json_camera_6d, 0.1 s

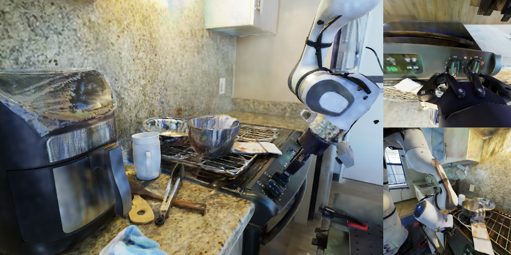R 302 149 752, -41 77 48, -55 21 -81, 46. Camera 335, 0 -97 -25
{"arm": {"position": [0.302, 0.149, 0.752], "rotation": [0.728, 0.596, -0.338, -0.547, 0.209, -0.810], "gripper": 0.046}}

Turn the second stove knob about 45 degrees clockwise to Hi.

{"arm": {"position": [0.298, 0.156, 0.757], "rotation": [0.724, 0.599, -0.342, -0.554, 0.210, -0.806], "gripper": 0.006}}
